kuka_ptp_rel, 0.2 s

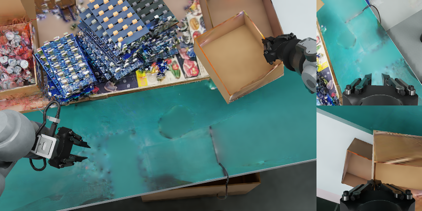R joints 37 29 -98 86 -88 22 -11, 663 -358 150, 66 7 -75, -33 92 -21, 4. L joints -2 -33 43 -99 -2 6 69, 448 162 153, 2 -41 -91, -87 44 -22, 26. Camera 176 33 1202, 32 -6 -94, -20 -98 0

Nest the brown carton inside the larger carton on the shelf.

R: PTP_REL {A1 -1.37, A2 3.20, A3 1.08, A4 -5.26, A5 3.58, A6 0.60, A7 -0.79}
R: GRIP(0.0)
L: GRIP(26.0)
